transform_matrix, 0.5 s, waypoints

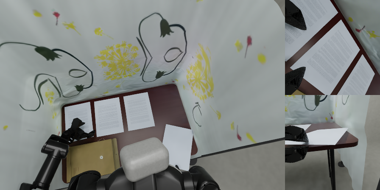R 70 -223 36, 91 -10 -41, -41 4 -91, 8. L 393 373 75, 48 -38 -79, -62 -78 0, 92. Camera 70 -3 1301, 41 -2 -91, -8 -100 -1
right matrix: -0.111 -0.407 0.907 0.070 -0.994 0.042 -0.103 -0.223 0.004 -0.912 -0.409 0.036; gripper: 0.008
left matrix: 0.617 -0.622 0.482 0.393 -0.488 -0.783 -0.385 0.373 0.617 0.002 -0.787 0.075; gripper: 0.092

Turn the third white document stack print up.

right matrix: 0.042 -0.132 0.990 0.118 -0.981 -0.193 0.016 -0.224 0.189 -0.972 -0.138 0.147; gripper: 0.000
left matrix: 0.617 -0.622 0.483 0.394 -0.488 -0.783 -0.384 0.373 0.617 0.001 -0.787 0.075
